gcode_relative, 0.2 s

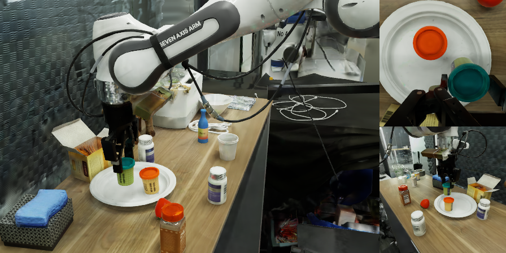R 640 -47 102, -1 -1 -100, 7 100 -1, 51. Camera 286 742 569, 22 -89 -40, -97 -24 0

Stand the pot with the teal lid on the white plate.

G91 G1 X2.5 Y0.3 Z-18.4 A0.0 B0.0 C0.0 S11.1
